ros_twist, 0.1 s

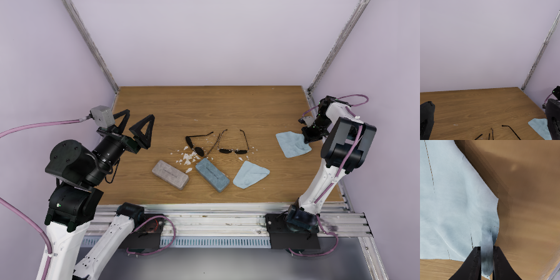R 366 -449 44, -1 0 -100, 24 -97 -1, 8. L 209 213 438, 90 -44 3, -43 -85 30, 91. Camera -113 15 852, 51 1 -86, 0 -100 0

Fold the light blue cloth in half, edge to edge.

right_twist: {linear: {x: -0.025, y: 0.096, z: 0.051}, angular: {x: 0.00, y: 0.00, z: 0.00}}
right_gripper: {position: 0.000}
left_twist: {linear: {x: 0.000, y: 0.000, z: 0.000}, angular: {x: 0.00, y: 0.00, z: 0.00}}
left_gripper: {position: 0.091}
